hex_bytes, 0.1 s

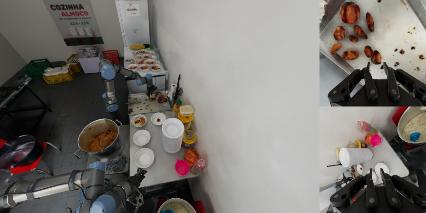R -93 785 182, 38 75 54, -34 66 -67, 28. L -124 1074 1185, 0 100 0, -55 0 -84, 46. Camera 1149, 0 73 68, 100 0 0

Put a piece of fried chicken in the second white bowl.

800800800800800800AE38018068ED800800800797
